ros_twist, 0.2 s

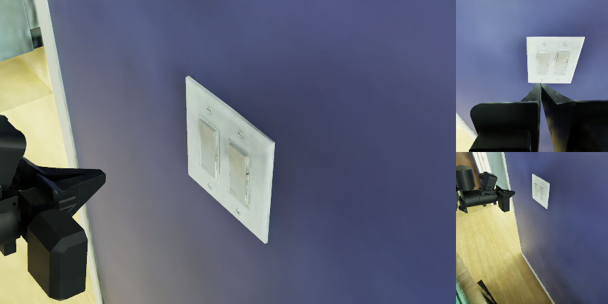R 496 -84 385, 97 -15 -21, -15 -99 1, 0. Camera 255 -443 769, 59 49 -64, 65 -76 1

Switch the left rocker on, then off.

twist: {linear: {x: 0.152, y: -0.053, z: 0.040}, angular: {x: -0.07, y: -0.45, z: -0.12}}
gripper: {position: 0.000}
